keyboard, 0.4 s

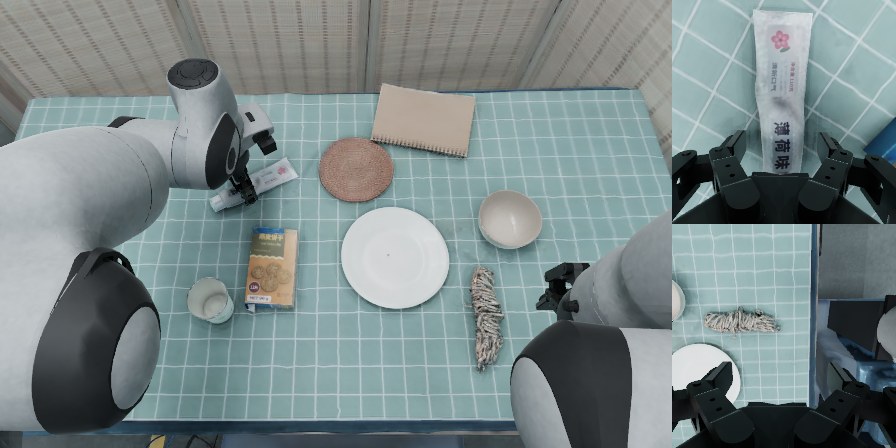R 244 563 87, 2 100 -3, -3 -3 -100, 85. L -205 826 441, 0 100 0, 52 0 -86, 66. Camera 860, -2 92 40, 100 2 0

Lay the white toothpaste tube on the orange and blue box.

L> f9 x44
